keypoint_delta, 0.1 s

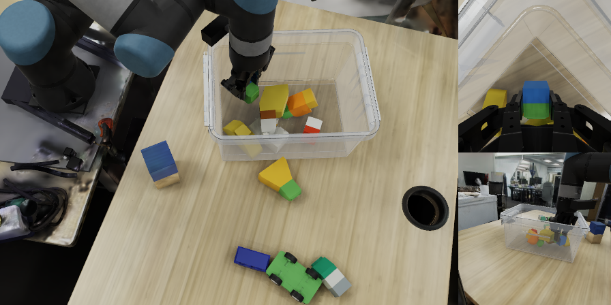R 38 726 458, 1 100 0, 68 0 73, 30. Camera 800, 0 92 39, 100 0 0

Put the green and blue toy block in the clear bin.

R500524499519500523478500480
